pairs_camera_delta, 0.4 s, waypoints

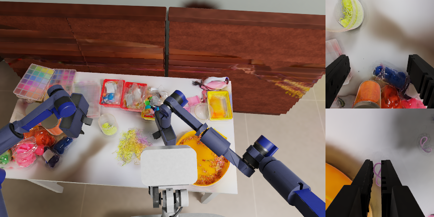R 12 135 1224, 1 45 89, -36 -83 43, 7. L -331 74 1095, 4 45 89, -18 88 -44, 50. Camera 1216, 0 -44 -90

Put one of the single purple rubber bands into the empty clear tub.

R: position x=+167 y=-139 z=-23 rotation rx=+0.5 ry=+0.3 rz=+0.3 grip=-7 | L: grip=+1
